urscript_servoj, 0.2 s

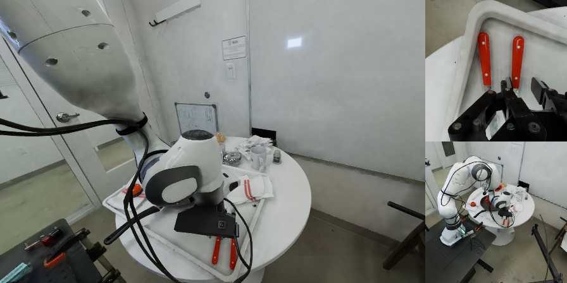R joints -33 34 3 -133 -6 167 -47, 435 -239 46, -1 0 -100, -39 92 1, 34. Camera 208 -462 517, 70 56 -44, 56 -81 -14
servoj([-0.5748, 0.5997, 0.0529, -2.3171, -0.0972, 2.9148, -0.8250])
rq_move(156)

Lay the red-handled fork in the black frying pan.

servoj([-0.5590, 0.6562, 0.0356, -2.2891, -0.1012, 2.9445, -0.8162])
rq_move(157)
